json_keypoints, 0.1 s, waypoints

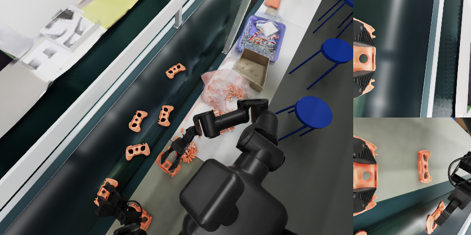R 247 12 74, -4 81 -59, 100 5 1, 43. L 404 331 77, 76 26 -59, 32 -95 0, 43. Camera 164 23 1018, 22 -26 -94, -75 -66 0
{"right": {"points": [251.3, -84.9, 144.8, 215.1, 10.4, 74.0, 277.9, 13.7, 74.4]}, "left": {"points": [312.2, 299.9, 147.5, 414.0, 301.8, 76.8, 393.7, 360.9, 76.8]}}

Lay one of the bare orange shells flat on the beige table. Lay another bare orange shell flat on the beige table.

{"right": {"points": [241.7, -74.8, 121.2, 206.2, 18.4, 50.3, 254.0, 24.0, 50.0]}, "left": {"points": [312.2, 299.1, 146.5, 411.9, 308.9, 76.2, 396.2, 353.8, 76.3]}}
